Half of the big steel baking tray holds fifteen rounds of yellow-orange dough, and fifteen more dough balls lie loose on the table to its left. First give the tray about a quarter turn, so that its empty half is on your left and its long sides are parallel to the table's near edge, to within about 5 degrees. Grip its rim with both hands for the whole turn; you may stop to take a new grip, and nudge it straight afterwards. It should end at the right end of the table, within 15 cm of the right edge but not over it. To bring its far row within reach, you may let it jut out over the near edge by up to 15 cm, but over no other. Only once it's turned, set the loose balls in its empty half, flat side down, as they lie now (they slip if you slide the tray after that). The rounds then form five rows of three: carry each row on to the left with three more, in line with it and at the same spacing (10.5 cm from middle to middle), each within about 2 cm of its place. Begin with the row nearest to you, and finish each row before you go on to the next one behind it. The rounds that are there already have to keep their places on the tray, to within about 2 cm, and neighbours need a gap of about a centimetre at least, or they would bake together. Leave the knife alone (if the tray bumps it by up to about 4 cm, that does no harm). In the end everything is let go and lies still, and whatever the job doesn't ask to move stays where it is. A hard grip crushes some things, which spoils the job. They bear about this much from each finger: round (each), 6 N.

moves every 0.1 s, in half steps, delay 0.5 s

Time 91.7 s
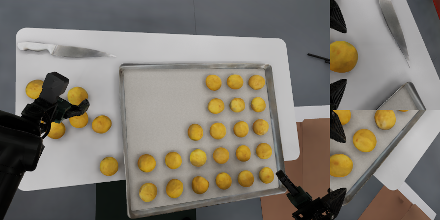C575 R671689215533587536574500432083e673615111 L470706290526583550589500454084e449612184

L498514498500500502485
L500508498500500500487
L498504498500500500495
L500504498
L500504498
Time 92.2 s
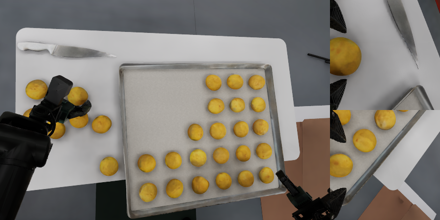C575 R671689215533587536574500432083e673615111 L470716291525583550589500455081e454617187

L498504496
L498504498
L500504498
L498502498
hold
L500490498
L500476498
L500446504
L501418510
L503418514
L505432513
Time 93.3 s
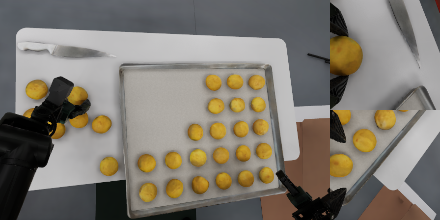C575 R671689215533587536574500432083e673615111 L470717290525583550589500454070e454617186

L505460509
L501480508
L501492506
L501492506
L501492506
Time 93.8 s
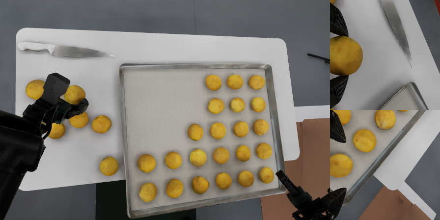C575 R671689215533587536574500432083e673615111 L470705289525584549589500455070e449611184

L499492506
L500494504
L500496502
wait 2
L510498499
L519498494
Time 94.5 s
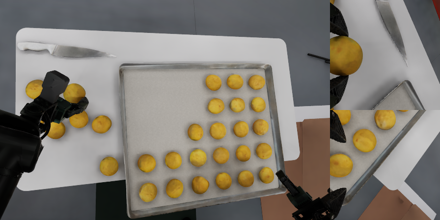C575 R671689215533587536574500432083e673615111 L470702290525583549589500454070e447610184

L542500484
L557504475498504500500
L575502469498506498500
L577502467498506500500
L580502465498506500500
L581502468
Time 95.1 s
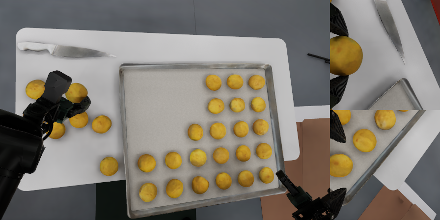C575 R671689215533587536574500432083e673615111 L473701290525583550589501455070e447610183

L583502468500506500500
L583502468500508500500
L583500468498506498500
L583500468498506498500e518530498
L581502468e520534498
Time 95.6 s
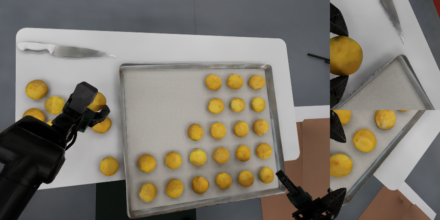C575 R671689215533587536574500432083e673615111 L490701283526583549588500452070e447612181

L584502466500504498500
L582502466500506500500
L581500468498506500500
L583500468498506498500
L581500468500506498500
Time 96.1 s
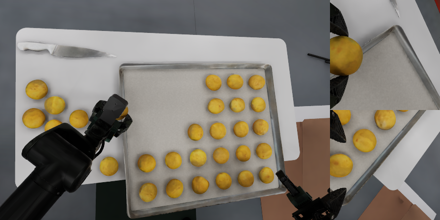C575 R671689215533587536574500432083e673615111 L510700276528583548586500449070e450616182

L580502465
L582502466498506500500
L582502466498506500500
L581502468500506500500e546534504
L582504464498506500500e548536503
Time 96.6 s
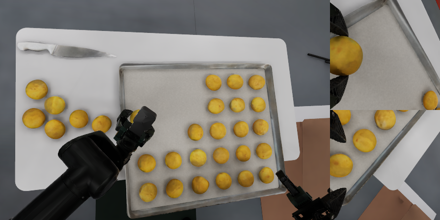C575 R671689215533587536574500432083e673615111 L531700268530583547584500445070e457623184

L582502464498506498500
L569524472
L557550475
L530570479
L511576485
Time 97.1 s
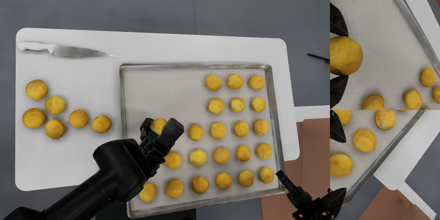C575 R671689215533587536574500432083e673615111 L549700261531583546582501443070e465629186

L499560492
L501540490
L505518494498502500514
L503512494498502500514
L502506496500502500511
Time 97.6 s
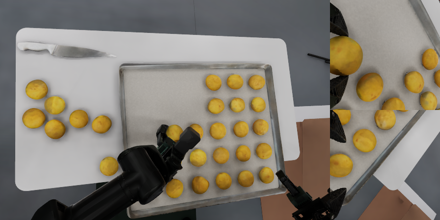C575 R671689215533587536574500432083e673615111 L562708257533582546581500441070e474635186

L500504496500500500505
L500504496
L500504496
L500502496
hold
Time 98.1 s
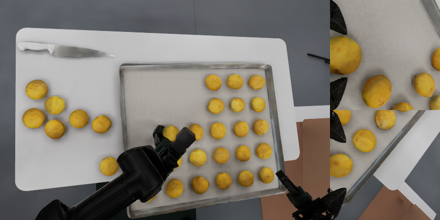C575 R671689215533587536574500432083e673615111 L562715256534583545580500440081e475636185

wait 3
L500480500
L500458500
L471430511502492500500
L440416516504482498500
L395448522508470499500
L372488520508462499500
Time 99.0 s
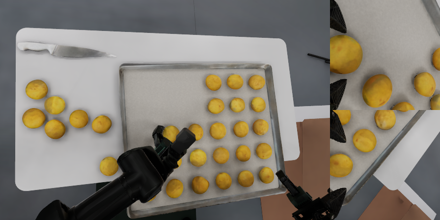C575 R671689215533587536574500432083e673615111 L562715255533583544580499440083e474636184

L356510513504460498500
L360508515504460496500
L358508517506458499500e456504430
L358508515506458499500e466504433
L360508513504458498500
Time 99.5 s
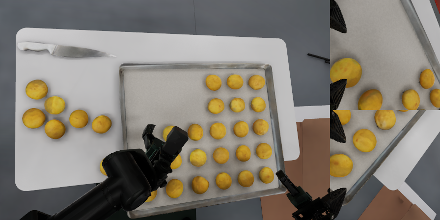C575 R671689215533587536574500432083e673615111 L547702258526581552589501454083e465634180

L360508515504460498500
L397506510504470498500
L427506505502480500500
L468504503500490500500
L486502503
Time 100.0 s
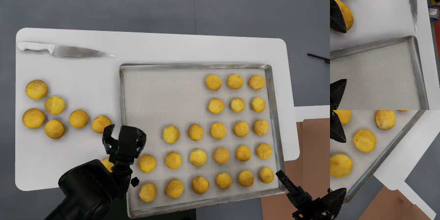C575 R671689215533587536574500432083e673615111 L511704263506578562599501489083e453633164

hold
hold
hold
hold
L500512504
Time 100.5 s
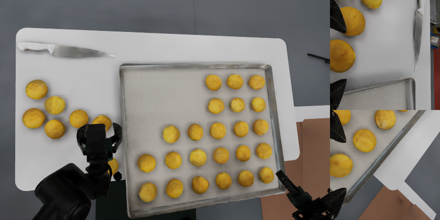C575 R671689215533587536574500432083e673615111 L492705265494577563600500509083e448632158

L500524504
L502542500
L502554498
L503550494
L501538494
L500520498500502500487
L502512498500502500487
L502506498500500500490
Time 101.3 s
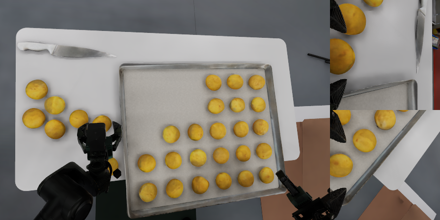C575 R671689215533587536574500432083e673615111 L492712266494576564600500509083e450633158

L502504498
hold
hold
hold
hold
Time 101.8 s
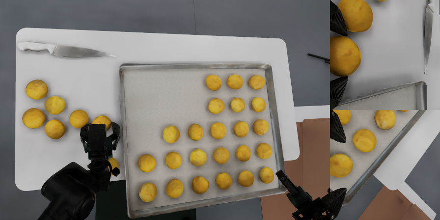C575 R671689215533587536574500432083e673615111 L492717266494577564600500509074e452635158

hold
L500490498
L500478498
L498446502
L497420508
L497420512
L499432512
L497462508
L497480510
